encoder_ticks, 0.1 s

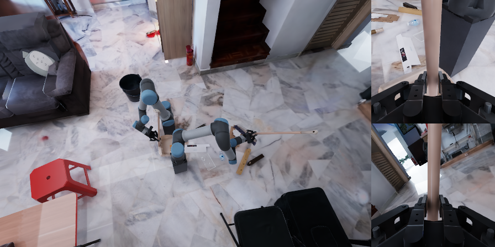R joints -199 -32 98 -238 -63 27, 790 -262 401, 98 14 -13, 6 -86 -51, 18. L joints -3 -75 147 -114 -62 -163, -147 8 286, 64 -51 -58, -58 -81 7, 17. Camera -92 -812 1918, 14 49 -86, 96 -28 0
-218,1682,3166,-657,1330,2358,18,2009,1199,3722,756,1343,196,17

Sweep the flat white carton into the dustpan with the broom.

-216,1686,3160,-655,1344,2357,0,2009,1199,3722,756,1343,196,0
